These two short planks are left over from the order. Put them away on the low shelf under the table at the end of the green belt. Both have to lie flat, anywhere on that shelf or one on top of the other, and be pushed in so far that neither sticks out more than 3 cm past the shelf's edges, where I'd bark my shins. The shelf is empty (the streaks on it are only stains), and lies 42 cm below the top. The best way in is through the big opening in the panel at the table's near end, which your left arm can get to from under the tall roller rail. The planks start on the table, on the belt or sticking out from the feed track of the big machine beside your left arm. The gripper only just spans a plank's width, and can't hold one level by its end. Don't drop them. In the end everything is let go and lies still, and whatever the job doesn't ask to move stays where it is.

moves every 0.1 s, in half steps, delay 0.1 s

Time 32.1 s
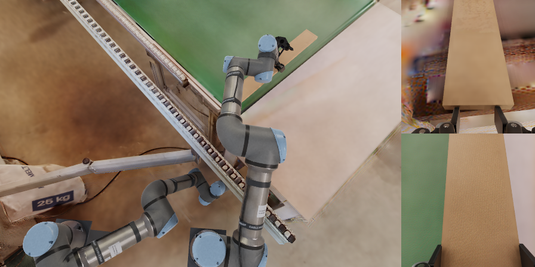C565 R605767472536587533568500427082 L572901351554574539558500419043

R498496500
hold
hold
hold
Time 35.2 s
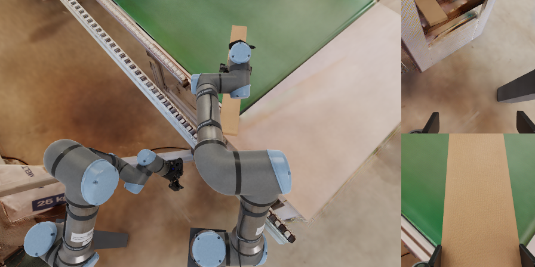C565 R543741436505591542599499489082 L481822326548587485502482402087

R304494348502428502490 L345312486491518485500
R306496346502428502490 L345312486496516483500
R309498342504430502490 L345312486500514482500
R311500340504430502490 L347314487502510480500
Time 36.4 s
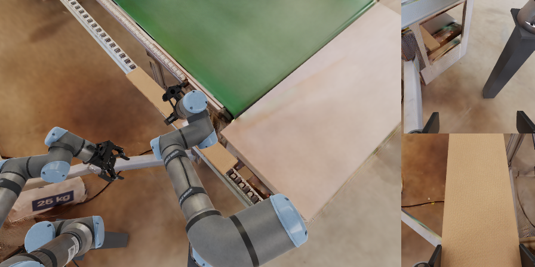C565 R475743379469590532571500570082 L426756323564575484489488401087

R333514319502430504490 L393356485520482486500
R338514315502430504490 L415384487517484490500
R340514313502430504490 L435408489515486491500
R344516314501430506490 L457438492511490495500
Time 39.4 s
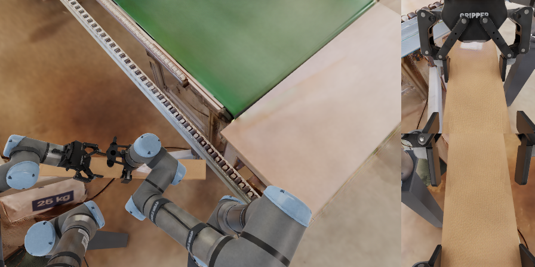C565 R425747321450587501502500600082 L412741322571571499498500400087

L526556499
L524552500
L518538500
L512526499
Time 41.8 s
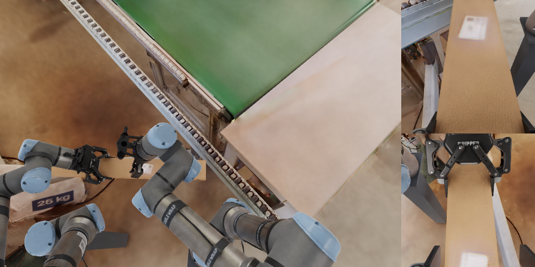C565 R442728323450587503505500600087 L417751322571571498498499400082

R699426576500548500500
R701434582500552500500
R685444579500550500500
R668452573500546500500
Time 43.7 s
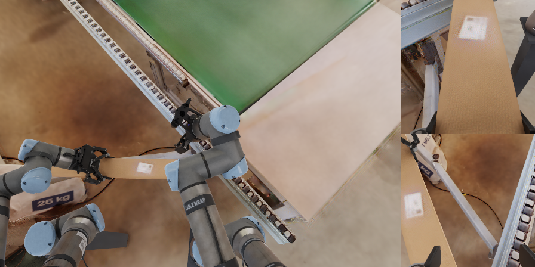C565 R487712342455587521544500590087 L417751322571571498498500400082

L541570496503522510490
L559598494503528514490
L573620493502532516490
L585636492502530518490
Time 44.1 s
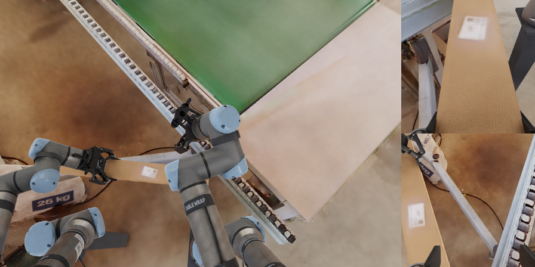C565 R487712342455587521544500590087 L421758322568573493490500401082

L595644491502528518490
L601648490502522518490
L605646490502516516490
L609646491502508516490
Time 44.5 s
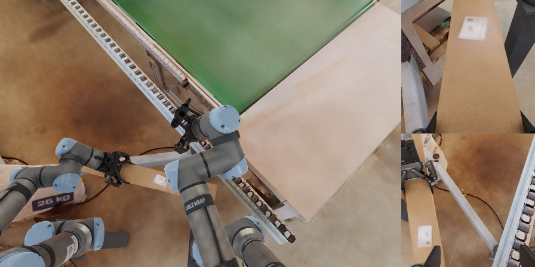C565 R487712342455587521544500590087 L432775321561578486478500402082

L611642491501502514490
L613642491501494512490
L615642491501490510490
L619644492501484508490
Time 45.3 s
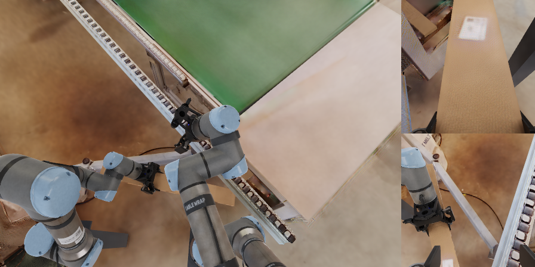C565 R487712342456587521544500590087 L460810320554584490485498401082

L653672493502458496490
L658678492505454492490
L662680492505452488490
L663682494508450485490
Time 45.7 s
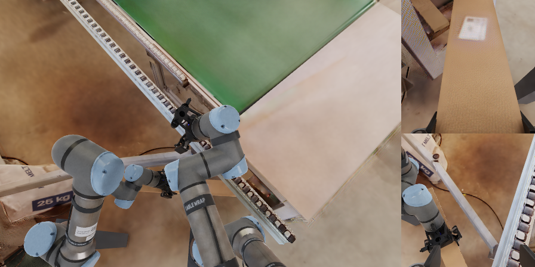C565 R487712342456587521544500590087 L478830320555584500502499400082

L665680494508448483490
L667678499508448481490
L669676503508448479490
L672672511508448477490
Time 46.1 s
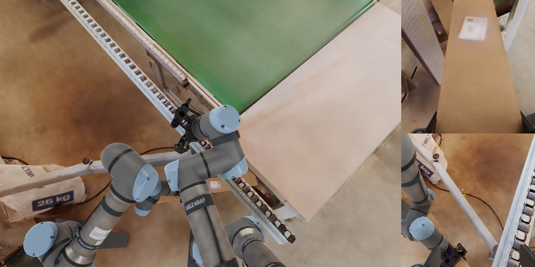C565 R487712342456587521544500590087 L498852320558580515523501403082

L673668517508450477490
L678660530508452477490
L681652538508456479490
L683638554506462484490
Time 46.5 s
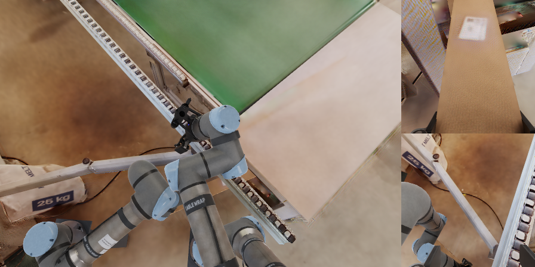C565 R487712342456587521544500590087 L518873322560574530543501410082

L684628565503468490490
L672600573501476494490
L657574578500484498490
L628546571500490500490
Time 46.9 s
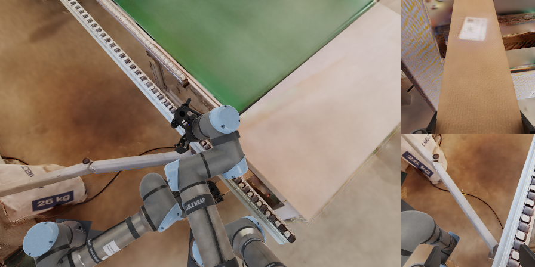C565 R487712342456587521544500590087 L540889330559571539555500417082

L600524562
L568512543
L542504526
L523500514
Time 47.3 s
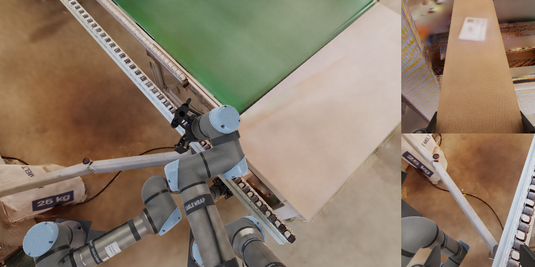C565 R487712342456587521544500590087 L553894337557571541558500418082

L511500507
L506498505
L504498502
hold
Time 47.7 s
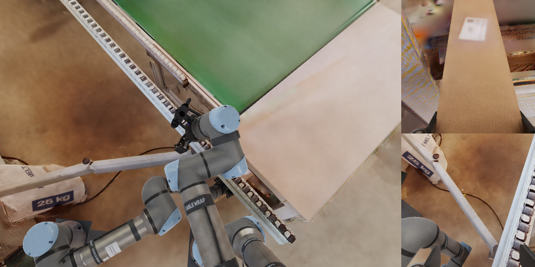C565 R487712342456587521544500590087 L555894338557571541558500419082

hold
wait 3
L511504507
L522506516
L543514530
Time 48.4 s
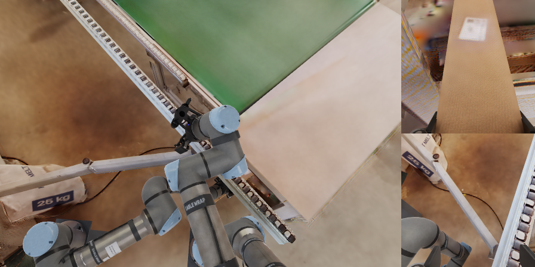C565 R487712342456587521544500590087 L556894339557571541558500419082

L562520544500500498490
L569524551
L573524554
L562520546
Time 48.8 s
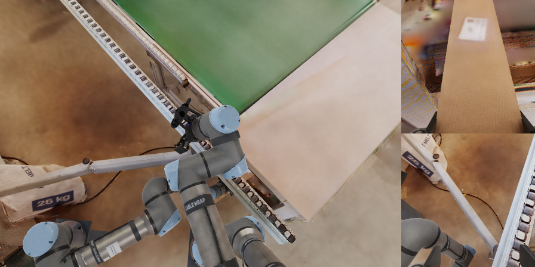C565 R487712342456587521544500590087 L562896343558570541558500419082

L551516537
L537512528
L528510523
L522508518
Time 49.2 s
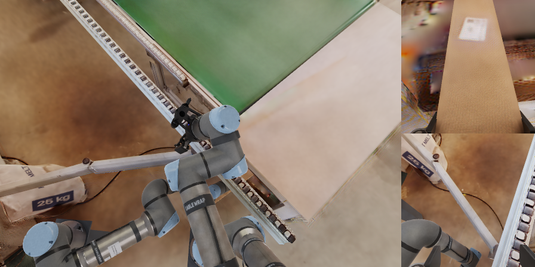C565 R487712342456587521544500590087 L569898348558570541558500419082

L521506516
L517506516
L515506514
L509504509
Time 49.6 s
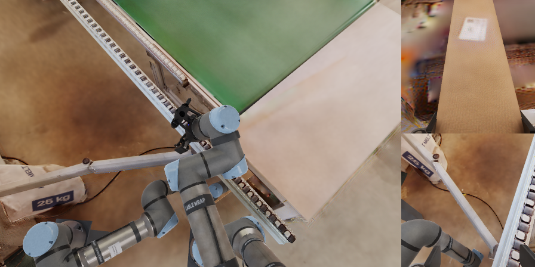C565 R487712342456587521544500590087 L572899350558570541558500419082

L505504507
L504502504500500500514
L502502502500500500505
L500502502500500500505
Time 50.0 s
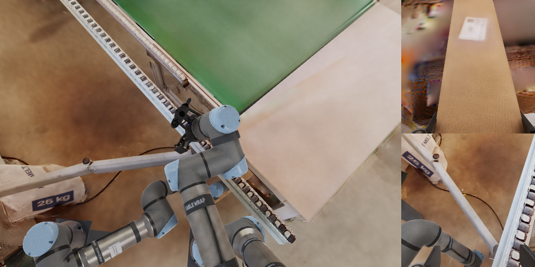C565 R487712342456587521544500590087 L573899350558570541558500419082

L500502502500500500505
L498500502500500500505
L498504502
L496504500
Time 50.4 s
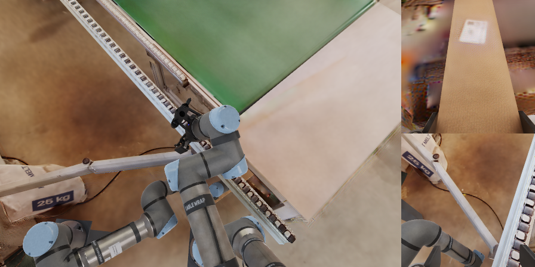C565 R487712342456587521544500590087 L573899351558570542558500419087

L498504500
hold
hold
L494496495
L493490493
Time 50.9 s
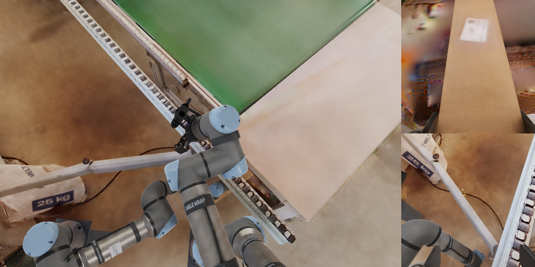C565 R487712342456587521544500590087 L573899351558570541558500419087

L485480488
L483466486
L476456481
L468450477
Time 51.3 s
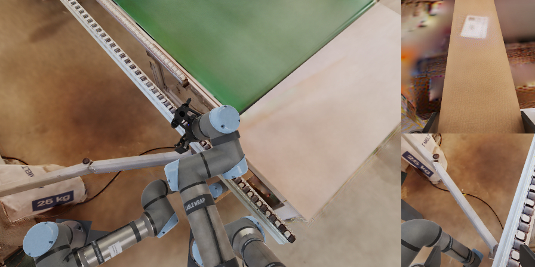C565 R487712342456587521544500590087 L570899349558570541558500419087

L453438465
L436430453
L410438433500500500460
L388448418500500502460
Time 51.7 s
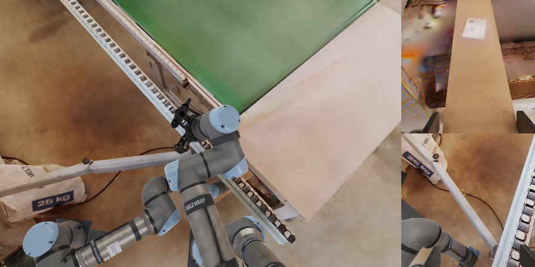C565 R487712342456587521544500590087 L565893346558570541558500419087

L359464398500500502460
L337474381498500504490
L320482369498500504468
L311486365498500504483
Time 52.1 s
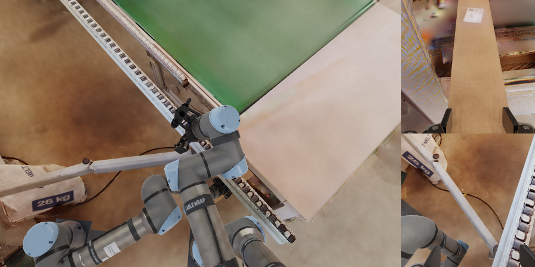C565 R487712342456587521544500590087 L549889334557571541558500419054

L307488362498500504500
L307488362498500504500
L324490374
L339492385498500504500
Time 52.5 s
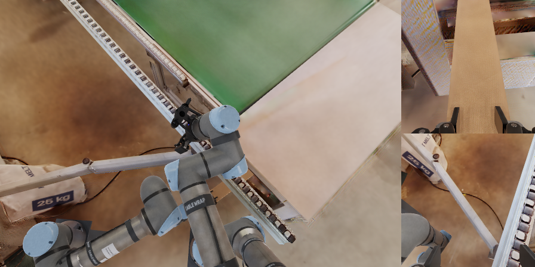C565 R487712342456587521544500590087 L525889318555573540558500419044

L374510409
L404530430
L438548456
L464558474
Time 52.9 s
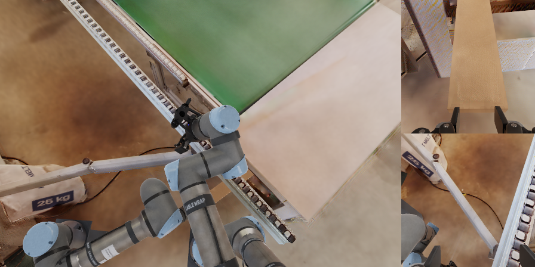C565 R487712342456587521544500590087 L509890306555574539558500418044

L481546486
L495530493
L498516498
L500508498
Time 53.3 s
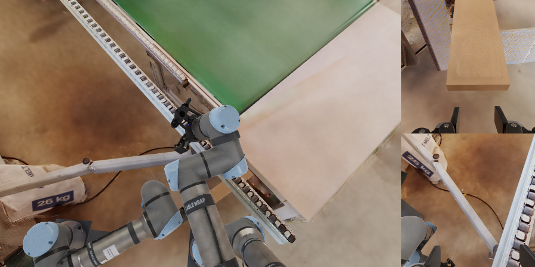C565 R487712342456587521544500590087 L505896303554574539558500418044

L502502500
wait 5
L511498507
L521498514
L534498521
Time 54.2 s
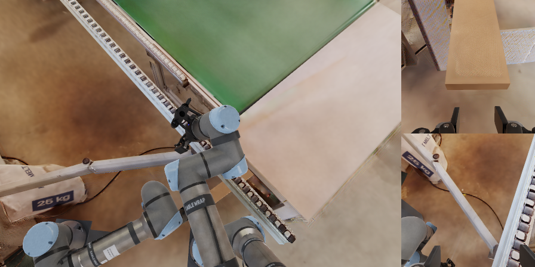C565 R487712342456587521544500590087 L505896303554574539558500419044

L543498528
L555498538
L564498545
L584498561
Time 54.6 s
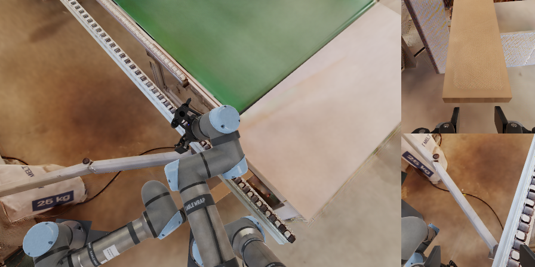C565 R487712342456587521544500590087 L510897306554574539558500419044

L605496575
L624496589
L639496600
L646494605
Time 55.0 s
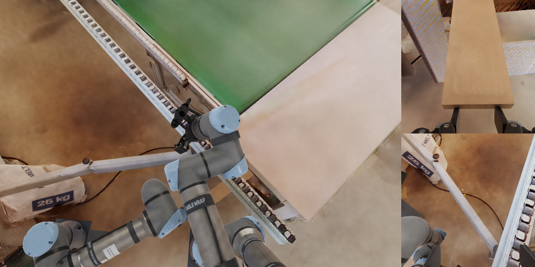C565 R487712342456587521544500590087 L522897314554574539558500419044

L652494610
L652496610
L650500609
L650500609
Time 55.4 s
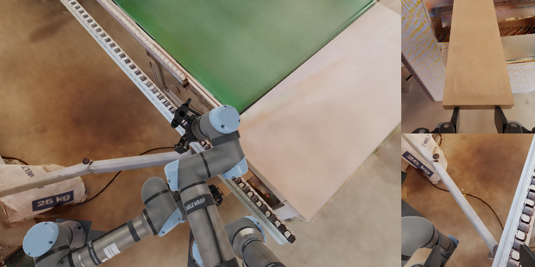C565 R487712342456587521544500590087 L540896327555574539558500419044

L650500609
L641500602
L631498596
L607498577
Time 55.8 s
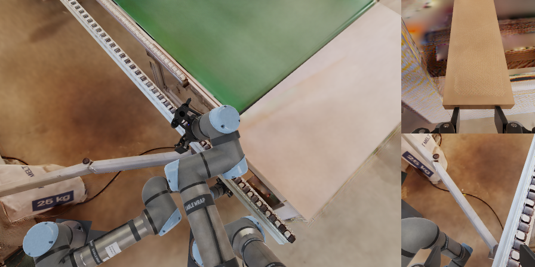C565 R487712342456587521544500590087 L558896340555574539558500419044

L584498563
L562500546
L545500535
L528502523
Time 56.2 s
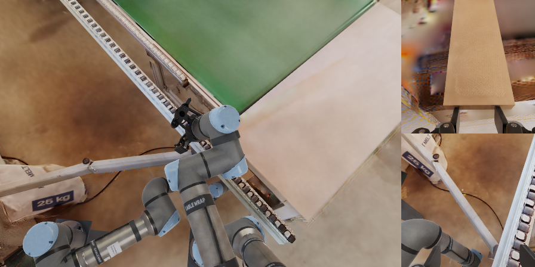C565 R487712342456587521544500590087 L570896348555574539558500419044

L517502516
L507502509
L503502506
hold
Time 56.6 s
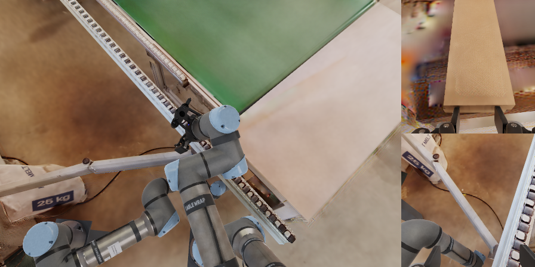C565 R487712342456587521544500590087 L572896350555574539558500419044

hold
hold
hold
hold
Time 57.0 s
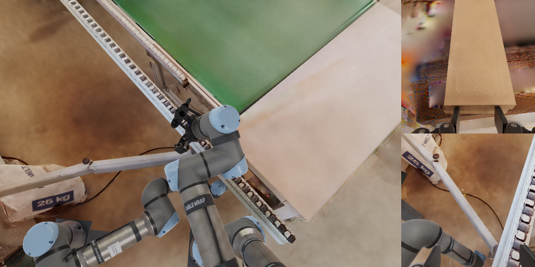C565 R487712342456587521544500590087 L572896350554574539558500419044

L491500493
L485498488
L466494475500500500540
L453484465500500500540
L429468447500500500540
L406454432500500500540
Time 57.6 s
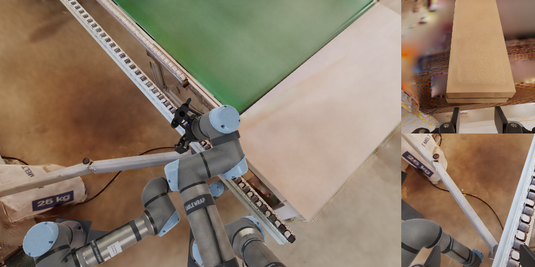C565 R487712342456587521544500590087 L568897348554575539558500419049

L386434418500500498532
L370416409500500498517
L368410408
L374410411
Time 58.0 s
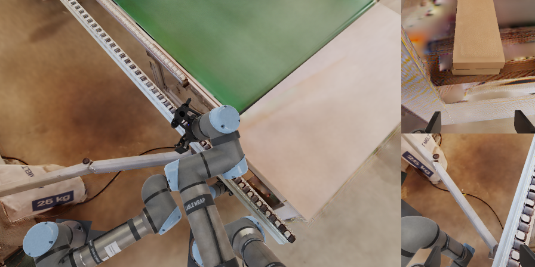C565 R487712342456587521544500590087 L556891339554575539558500418084

L395422425
L416436439
L444454460
L466470475
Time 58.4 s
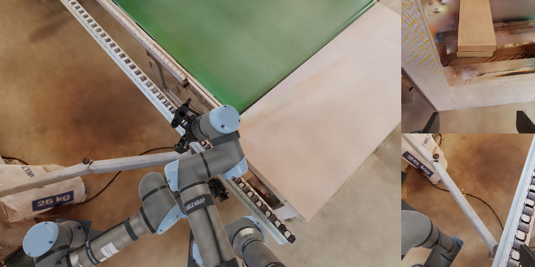C565 R487712342456587521544500590087 L542882330554575539558500418087

L483480486
L493488493
L498490496
L500492498
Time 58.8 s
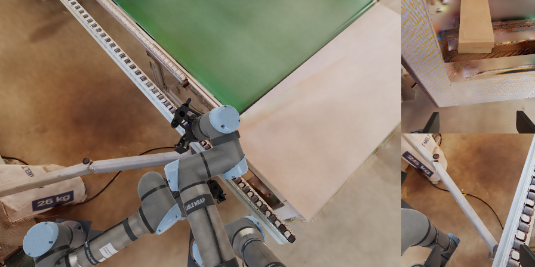C565 R487712342456587521544500590087 L539880328554574539558500418087

L502496498
hold
hold
hold
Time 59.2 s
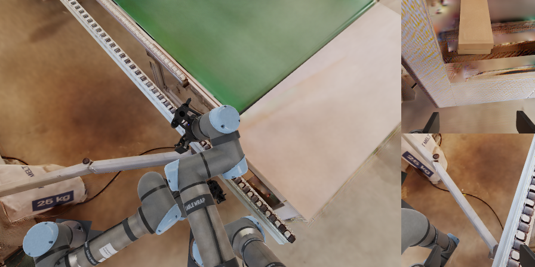C565 R487712342456587521544500590087 L539879328555574539558500418087

hold
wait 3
L498504500
L496504500
hold
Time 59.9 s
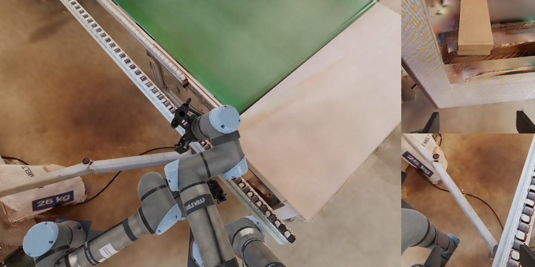C565 R487712342456587521544500590087 L539879328555574539558500418087

hold
hold
hold
hold
